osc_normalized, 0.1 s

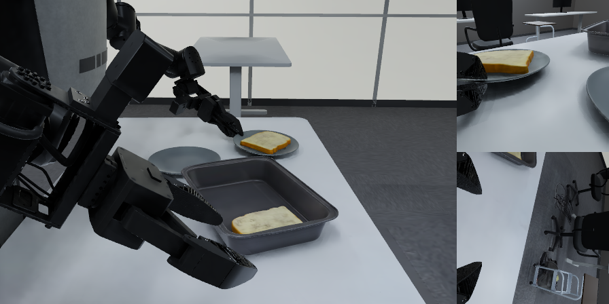R 368 -437 219, 74 32 -59, 38 -92 -3, 92. L 361 496 28, 72 -51 -47, -39 27 -88, 3. Camera 367 -825 478, -3 93 -36, 100 3 0

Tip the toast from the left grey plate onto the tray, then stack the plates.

[0.000, 0.000, 0.000, 0.000, 0.000, 0.000, -1.00, -0.021, -0.049, 0.090, -0.013, -0.019, -0.031, 1.00]
